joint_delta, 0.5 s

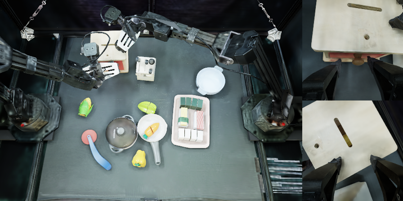R joints -28 42 -38 3 52 -3, 290 126 122, 22 50 -84, 91 -41 -1, 48. L joints 10 1 46 66 50 -139, 204 189 77, 72 -7 -69, 10 -97 21, 46. Camera -303 7 900, 40 -1 -92, 0 -100 1

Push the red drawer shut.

R504494456496541503499 L462469495464517540501
